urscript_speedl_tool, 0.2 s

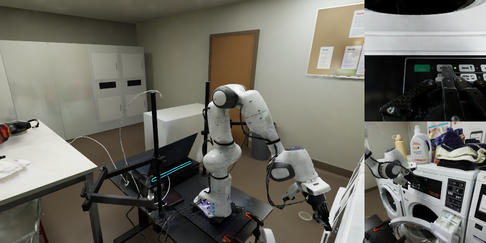R 587 649 654, 35 87 -34, 70 0 72, 0. Camera 503, 0 29 96, 100 0 0

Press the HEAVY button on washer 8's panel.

speedl(in_tool([-0.025, 0.000, -0.007, 0.00, 0.00, 0.00]), a=5)
rq_move(255)
